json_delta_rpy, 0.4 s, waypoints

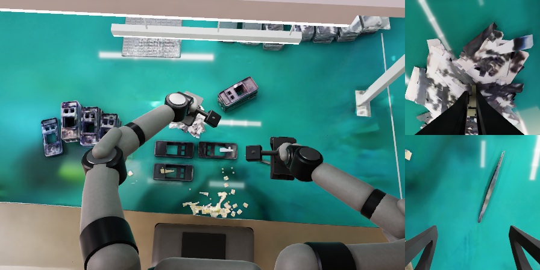R 340 -189 122, 0 8 -100, 100 2 0, 75. L 505 88 15, 0 0 -100, -93 37 -1, 9. Camera 76 19 1169, 31 1 -95, 7 -100 1

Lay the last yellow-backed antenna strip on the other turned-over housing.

{"right": {"position": {"x": -0.2, "y": 0.5, "z": 0.6}, "rotation": {"roll": 0.0, "pitch": 0.0, "yaw": 0.3}, "grip": 0.84}, "left": {"position": {"x": -3.2, "y": 2.1, "z": 25.2}, "rotation": {"roll": -0.2, "pitch": -0.2, "yaw": 0.7}, "grip": 0.04}}
